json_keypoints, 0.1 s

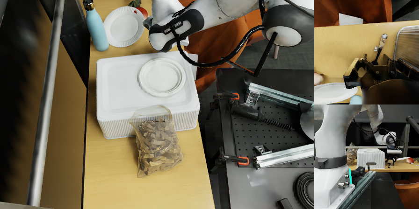R 590 -328 8, 0 1 -100, -10 99 1, 67. Camera 568 359 879, 3 -45 -89, -100 -6 -1
{"arm": {"points": [590.5, -328.3, 128.2, 594.5, -371.0, 7.9, 585.5, -284.4, 8.5]}}

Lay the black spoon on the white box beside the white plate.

{"arm": {"points": [590.7, -328.2, 128.5, 594.4, -368.6, 8.2, 585.7, -286.3, 8.8]}}
